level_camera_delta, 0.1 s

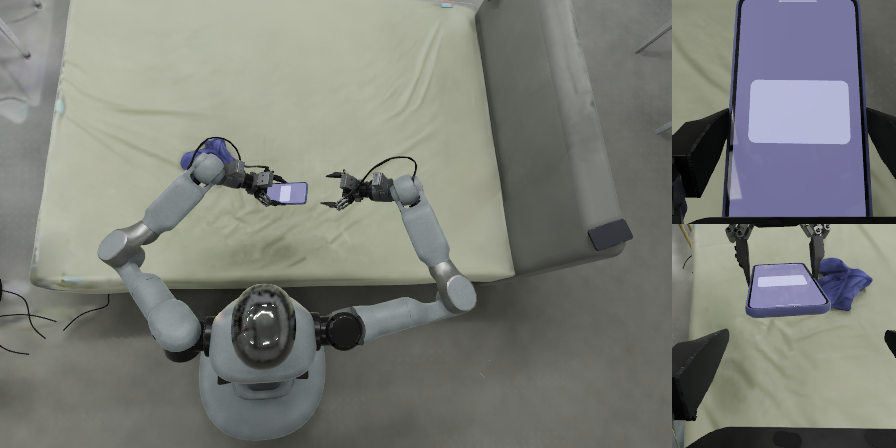R 182 1314 485, -82 55 15, 18 -1 98, 98. L 55 1391 490, 86 51 -6, -6 -2 -100, 83. Camera 1723, 16 95 26, 99 -17 0

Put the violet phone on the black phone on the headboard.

R483506498499494499500 L511495504501504499477
